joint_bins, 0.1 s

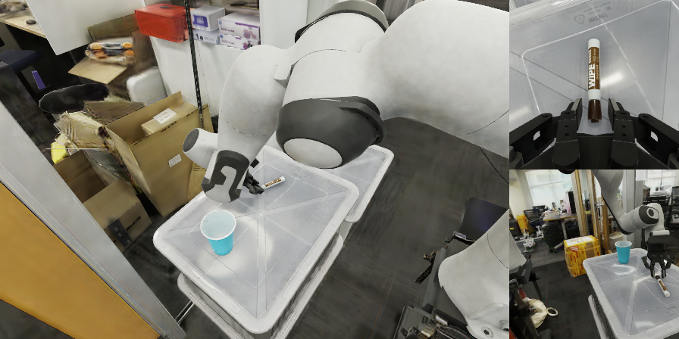R joints 21 70 -25 -86 -4 134 84, 592 -98 29, -25 -48 -84, -89 46 0, 32. Camera 202 395 722, 45 -56 -70, -81 -58 -5

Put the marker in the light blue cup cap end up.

128 128 128 128 128 128 128 86
